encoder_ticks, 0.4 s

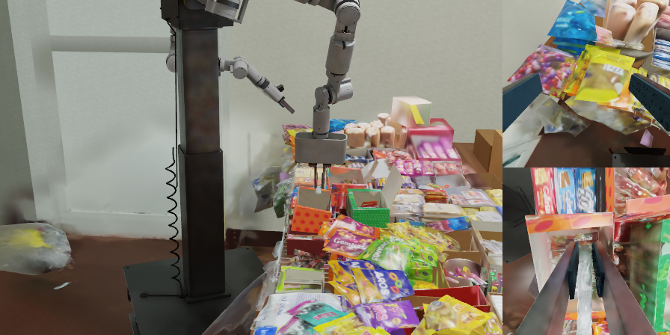R joints -19 82 -63 -74 63 14 35, 319 -340 105, 9 17 -98, 90 -44 1, 13. L joints -80 -90 104 -93 21 41 -24, 507 431 162, 72 4 -70, 3 -100 -3, 94. Torso joints 414. Base. Camera -465 -2001 829, 29 89 -34, 95 -31 0
1831,2976,1333,1212,2768,2202,2451,13,1135,1024,3226,989,2286,2509,1775,94,414,0,0,2048

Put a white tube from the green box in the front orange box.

1797,2986,1332,1253,2767,2192,2445,0,1135,1024,3226,989,2286,2509,1775,94,414,0,0,2048
